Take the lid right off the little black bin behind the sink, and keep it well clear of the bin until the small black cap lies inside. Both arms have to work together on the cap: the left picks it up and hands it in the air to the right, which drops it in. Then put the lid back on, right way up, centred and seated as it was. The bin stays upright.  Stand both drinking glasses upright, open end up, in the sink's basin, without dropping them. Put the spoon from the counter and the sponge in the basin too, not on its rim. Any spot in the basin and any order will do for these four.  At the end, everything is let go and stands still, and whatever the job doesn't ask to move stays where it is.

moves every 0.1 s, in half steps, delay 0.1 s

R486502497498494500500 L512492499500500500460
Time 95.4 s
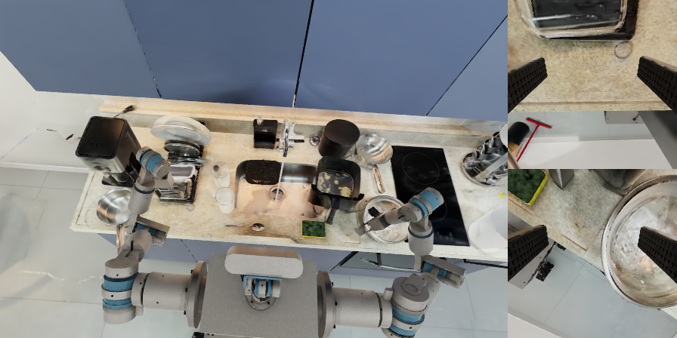C561 R614800352497597522586491550092e651775309 L413809384502600502600499494093e394779340

R472502498498486498500 L526484500500500500460
R445502494496474494500 L554470500500502500460
R425504491494464494500e475482550 L576456499500502500479e541468539
R417504492494462494500e476478552 L588450500e545460543
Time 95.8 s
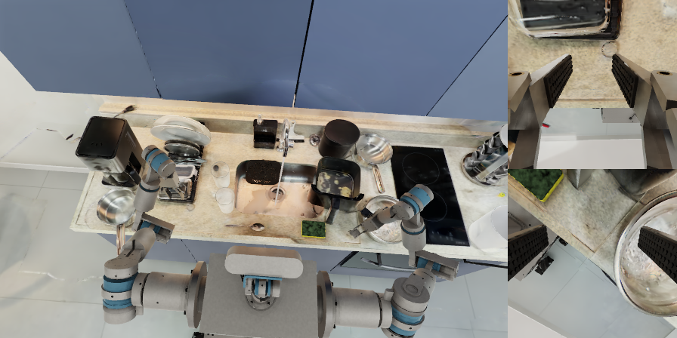C561 R603802350496598517576492565092e646774315 L424803384502600502600498495039e401776344

R419504490494462494500 L590450498
R417504490494460494500 L596458497502502502500
R417506492494460494500 L598468499
R426514499494462494500 L600482499502504504500e544462525
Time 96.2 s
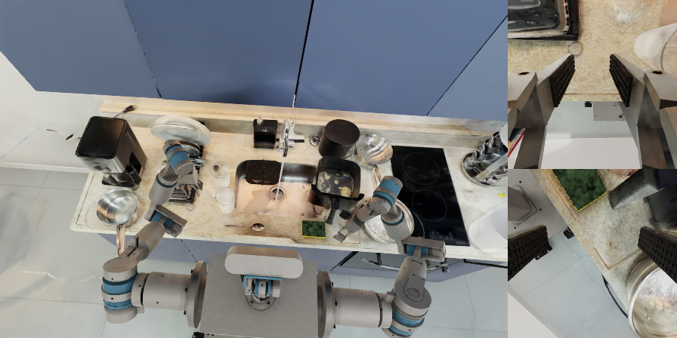C561 R586803347496599510554494584092e637772325 L444795383501600502600499495039e414769351

R434522505494462494500 L602490499504504506500e534460526
R445534518494462494500e477492520 L602496497505504508500
R456546527494464494500 L604498497505502508500
R466554534494466494500 L600498499504502506500e549456517
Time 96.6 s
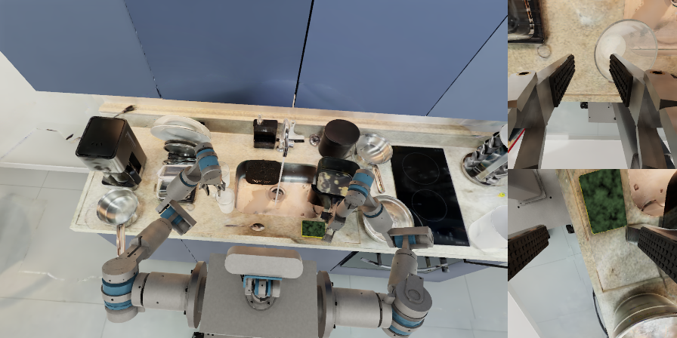C561 R574811350498600502528498596092e630771330 L466795382496600505600504494039e425762354

R471560540494468494500 L594498499504502506500e539448519
R480546529496476496500e476516498 L564498499502502506500
R487528519500484498500e474522494 L540498499
R493514509500494498500 L518498499e501478510
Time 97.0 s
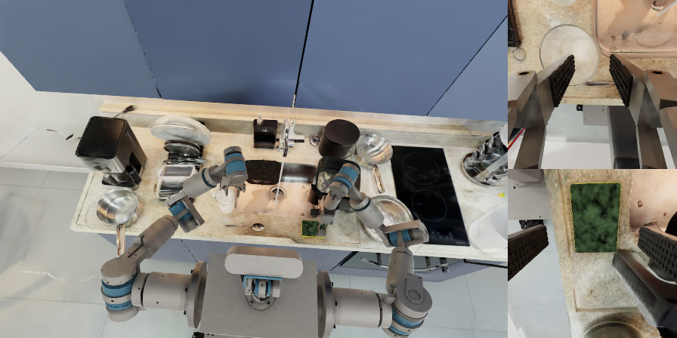C561 R569820356500600499509501600092e627772330 L481795382493600506600507494039e432756357

R496502504 L506496500e489484511
hold
hold
hold
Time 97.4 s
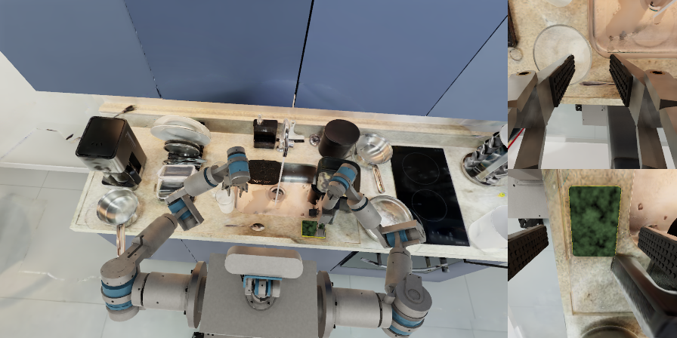C561 R569821357500600498509501600092e626774329 L482794382493600507600507494039e432754357

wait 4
R500520502500498500500 L498516502502500502500
R498540504 L498530502
R500554500502498500500 L498542502
R500564500e499542460 L496548504e474516498
R500544500e490538469 L496536502e478510502
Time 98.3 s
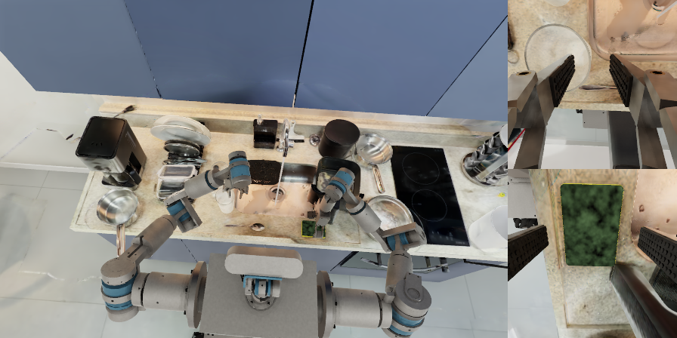C561 R569832358501600500507500600092e627777326 L482802383492599508599508494039e430757357

R500522498 L496520500
R500510498500500502466 L498510500502500500461
R500504498500500500466 L500504500502500500461
R500502500500500500477 L500502502500500500476
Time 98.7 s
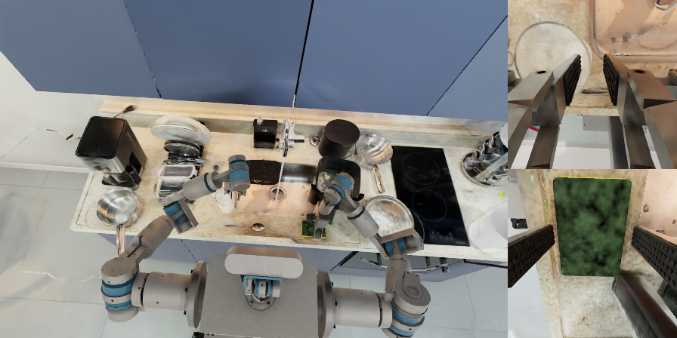C561 R569835358500600500507500600064e626781323 L482805382492599508599508493006e428758357

R500500502500500500495e492506497 L500500502500500500495
Re492506497
hold
hold
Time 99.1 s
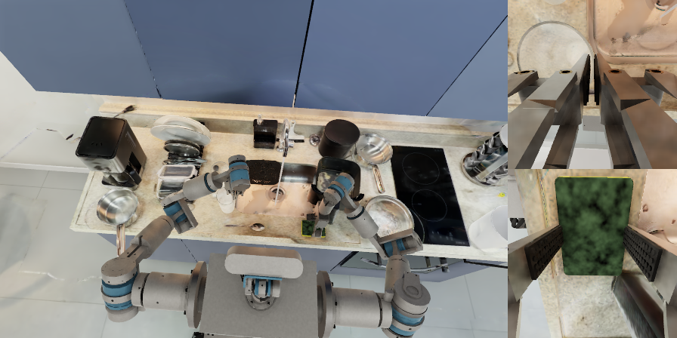C561 R569835358500600500507500600062e625781323 L482805383493599509599508493004e428758357

R500500500500500500506
R500480500 L500484500
R500460498 L500466500
R475456512502502500500 L536468505
R450458526504504502500 L575476509
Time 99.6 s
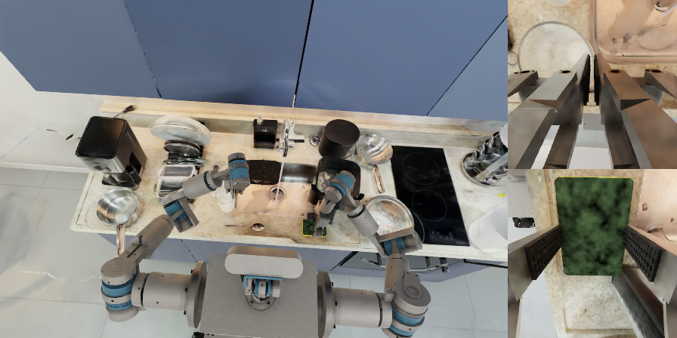C561 R567829358500600500508500600062e621780326 L484801383492599508599509494004e432754357

R421478546510506501500e422492528 L592486520
R404500561512508499500e405498523 L596494531
R423506580510506499500 L573516545500500502497
R453504596508504499500 L552534556
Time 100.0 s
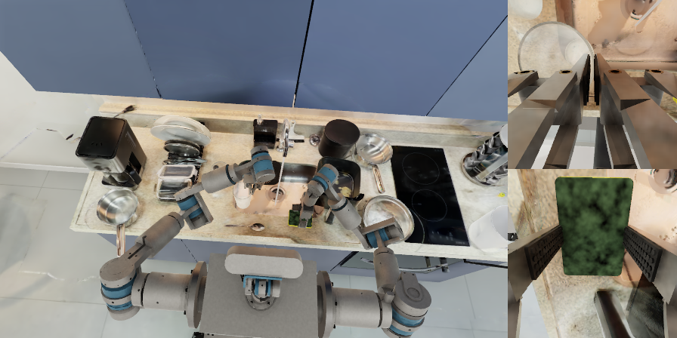C561 R550827371500600507513493599062e607776332 L504801389492599507599508493004e444746356

R482506610504504500500 L524570534
R502506618504502500500e466470522 L507598510
R509532600e466492506 L502610500
R505562576 L498612500
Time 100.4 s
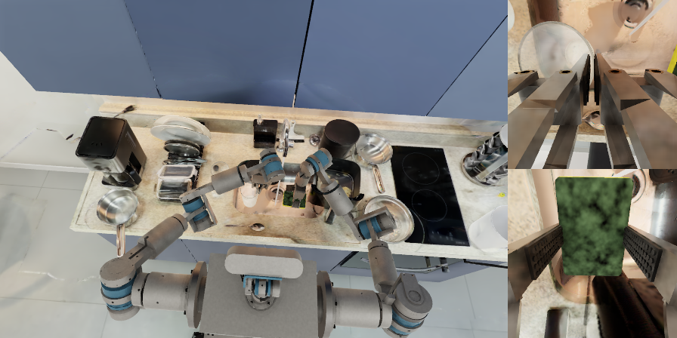C561 R549830396501599511515489598062e600772336 L507820394492599508599509494004e447749354

R506594552 L500612498
R504616530 L500610498
R504624522e476536472 L500576498e508544473
R504626522e466530474 L498544498e510532477
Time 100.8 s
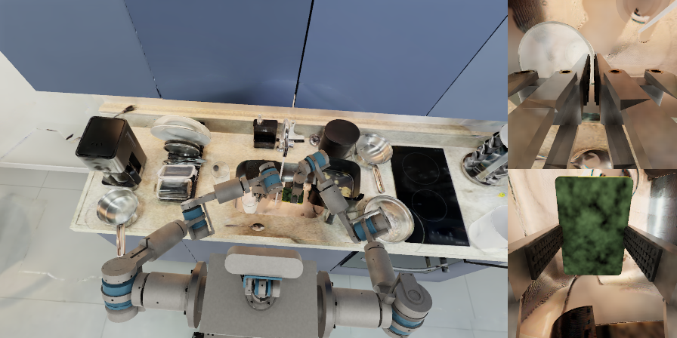C561 R550854405501599511515489598062e596774334 L506842394491599508599509494004e447758351

R501606516 L500528498
R501584512 L500520500
R500552504 L500510500500502500532
R500528498 L500504500500502500532
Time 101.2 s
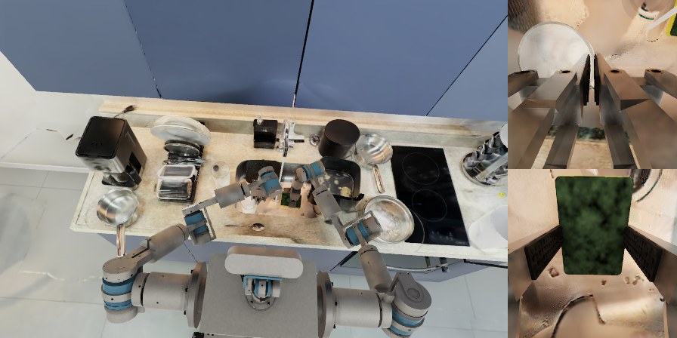C561 R551872407501599510516490598063e591777332 L506846394491599508599509493011e447762348

R498514498500500500522 L500502502500500500524
R498504498500500500522 L500500500500500500506e507508491
R500502498500500500515 Le505508492
hold
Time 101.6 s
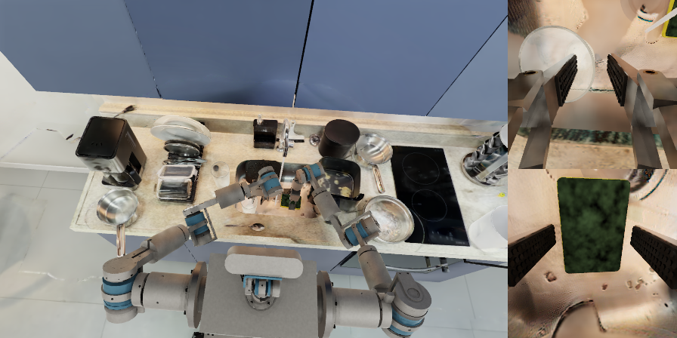C561 R551874407501599511516489598082e590777331 L506846395491599508599509493034e448762348

hold
hold
hold
hold
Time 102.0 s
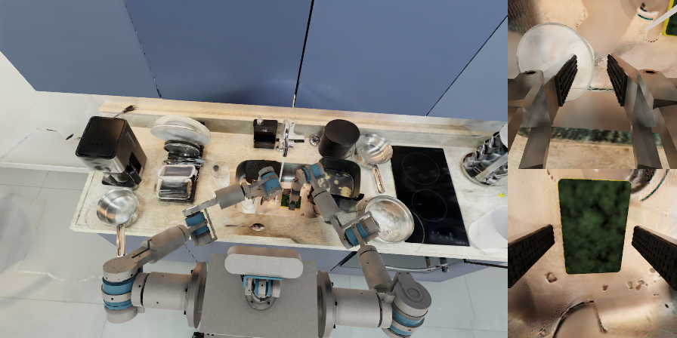C561 R551874407501599511516489598082e590777331 L506846395492599508599509493034e448762347

hold
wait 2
R500486498 L502488500
R498474494 L502476500
R499444488 L504464496
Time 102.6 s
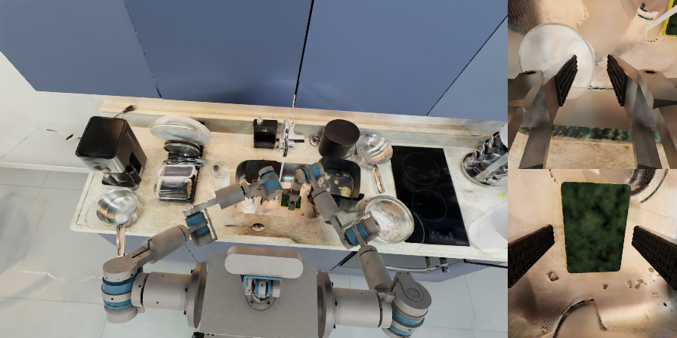C561 R550871407501599511515489598082e591777331 L506844394491599508599509493034e448762348

R499418482 L506452496
R499396480 L502446500502500500506
R498380478 L498442502504500500506
R498378476e497484510 L490438505506500500500
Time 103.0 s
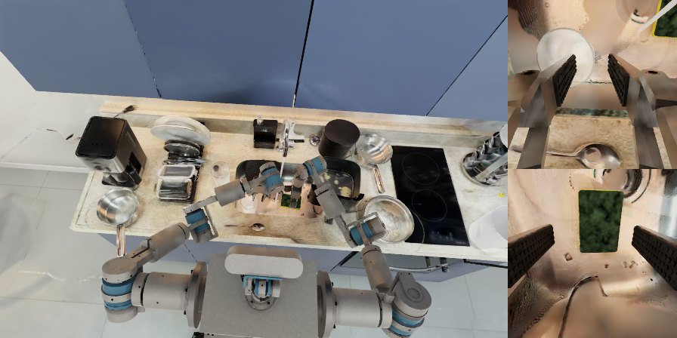C561 R549849402501599510515490598082e594776333 L507832394492599510599509493039e448759349

R498378476e487482513 L485434509506500500500
R496384478500506504500 L483432513506500500500
R499392482502512506500 L483432513508500499500
R505408486503528512460 L483432511508498499500
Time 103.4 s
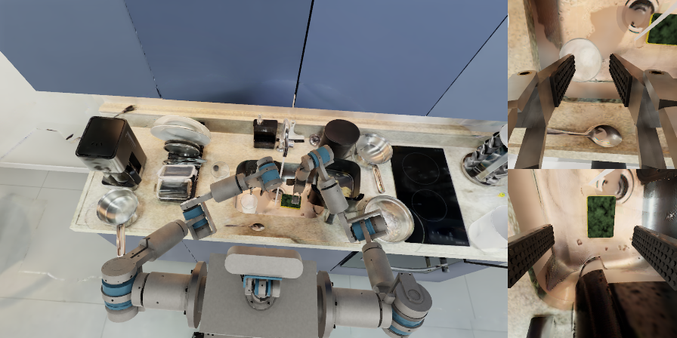C561 R549824397499599511520489597082e594772335 L504817396492599515599509493039e446755352

R509422489503540518460 L483432511508500499500
R514436495504552524471e495514486 L481432513508500497500e477470522
R518446497506560528490e490526479 L481432513508500497500e477466522
R518450497506562528500 L475440516508500499500
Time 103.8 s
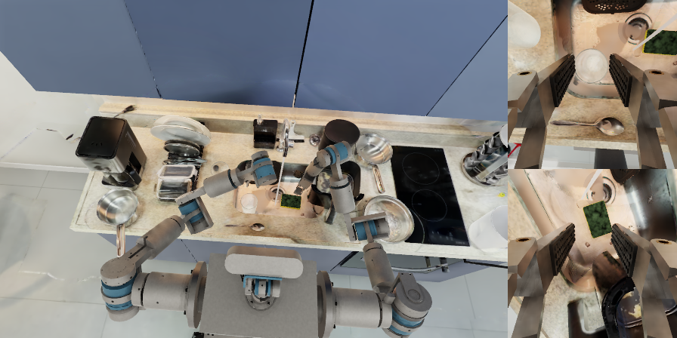C561 R551808396488598517558493581041e594772335 L500802399493598521599508494039e442751356

R518452499504562528500 L471452516508500499500
R518454501506562530500 L463464521508500499500
R520454501506562530500 L456474523506500500500
R524460502506562530500 L448488526506500500500
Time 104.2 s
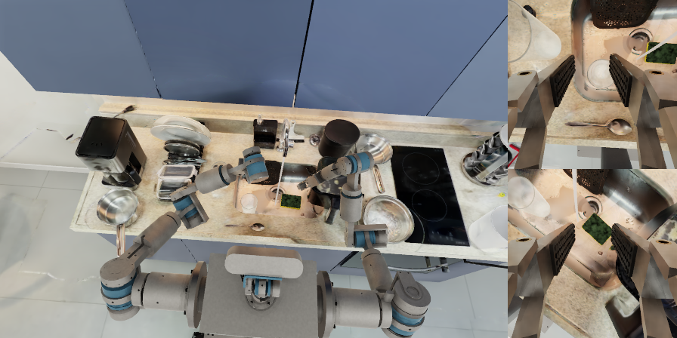C561 R556798397478593530590508543041e592778330 L492794403494596526600508494039e436749358

R527464508508560531500 L442500530506500500500
R529468512510558533500 L438504530506500500500
R531472514510558533500 L436508531506498500500
R537478517513558535500 L452508523
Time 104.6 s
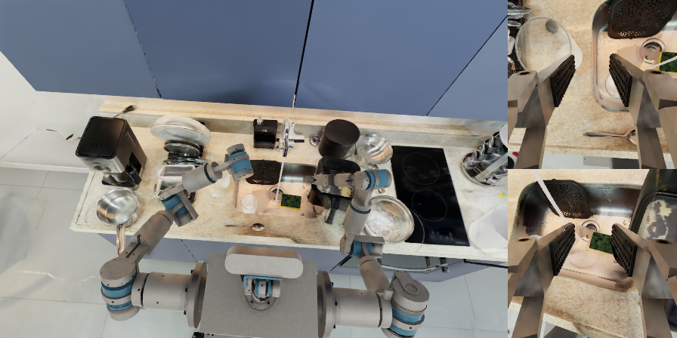C561 R562790400474584548595530500041e589784322 L479794409494595531600508494039e426751360

R540482521515558537500 L469506516
R544490525515556537500 L486502507
R546492529517554537500e493544432
R550498531519554537500e498546422
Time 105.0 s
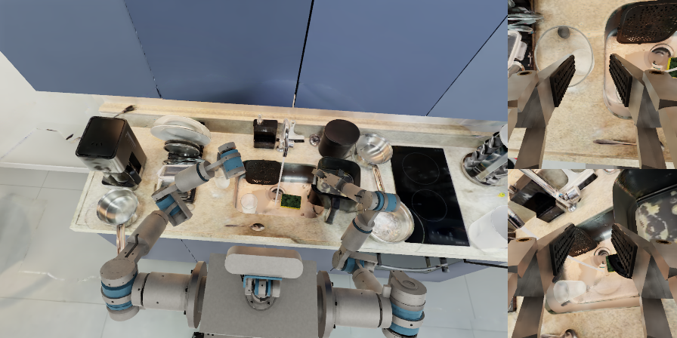C561 R572786406478569569574558465041e583792309 L475795411494595531600508495039e421752360

R554502532519554537500
R555502534521554539500 Le502510496
R555504534521554539500e480528411 Le504510496
R553506536521552537500e491520424
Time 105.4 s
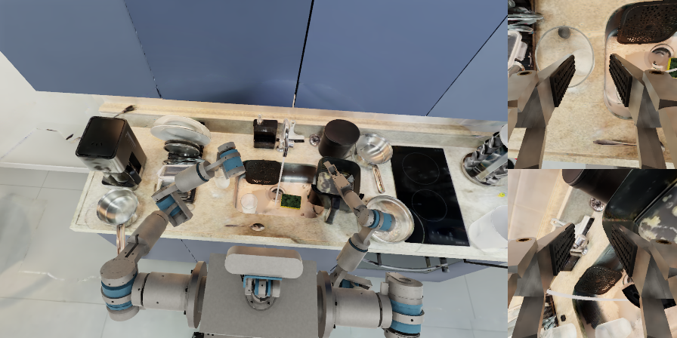C561 R584786414493552585534581452041e577799291 L475795412494595531600508495039e421753360

R555506538520550533500
R548520551524542528500
R543532563526534522500e507510453
R537542574525524514500e533514480
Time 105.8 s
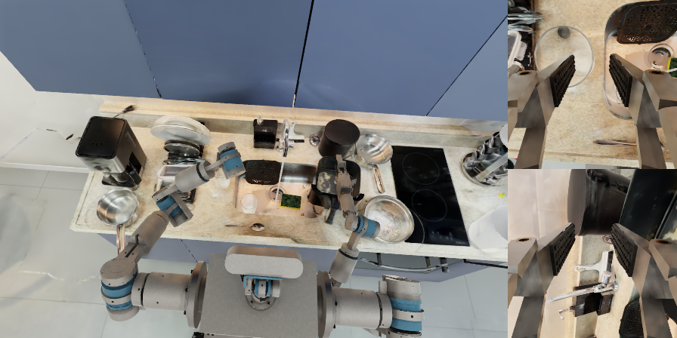C561 R596790425513537592498593463041e574801279 L475795412494595531600508495039e422753360

R534546584526516504500
R521530565514508503500
R511508545
R506496524e522502523
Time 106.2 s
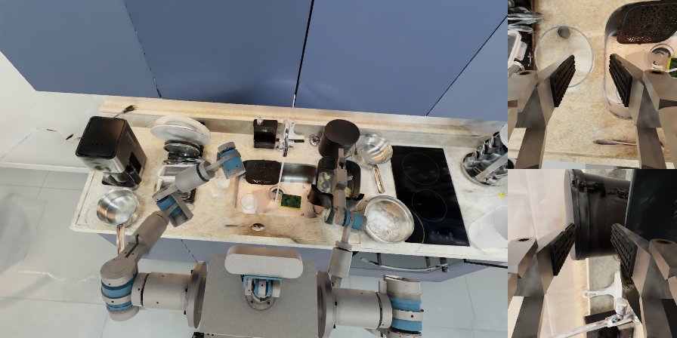C561 R601797439519527595494596474041e577802279 L475795412494595531600508495039e422753360

R502498506e518504505
hold
hold
hold
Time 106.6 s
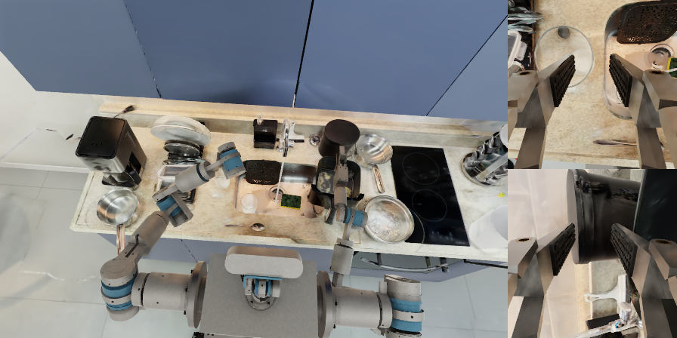C561 R601797440519527595493596474041e579802282 L475795412494595531600508495039e421754359

R499496510502500498500 L498514504502500500500
R500494522 L499528508
R502494526 L499542510502502498500
R504494528502502498500 L497548514
R504496524e522500523 L497536510
